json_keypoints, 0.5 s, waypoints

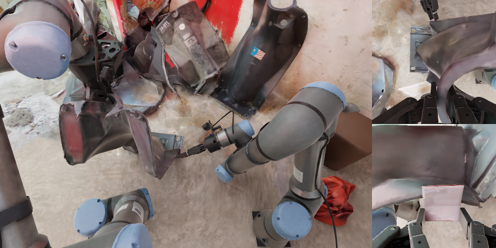R 283 28 121, -22 87 -44, 47 -30 -83, 49. L 260 252 529, 6 -14 -99, -99 9 -8, 16. Camera -134 40 980, 57 -2 -82, 1 -100 3
{"right": {"points": [309.7, -76.9, 174.0, 266.9, 37.9, 150.0, 299.5, 17.4, 92.8]}, "left": {"points": [252.7, 269.1, 647.4, 242.5, 253.9, 527.5, 278.5, 250.4, 530.3]}}

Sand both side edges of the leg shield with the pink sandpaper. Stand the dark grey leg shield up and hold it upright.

{"right": {"points": [312.2, -78.6, 158.6, 266.5, 34.7, 141.2, 293.5, 23.0, 91.2]}, "left": {"points": [251.1, 269.1, 647.3, 250.5, 253.4, 527.9, 270.6, 251.4, 529.8]}}
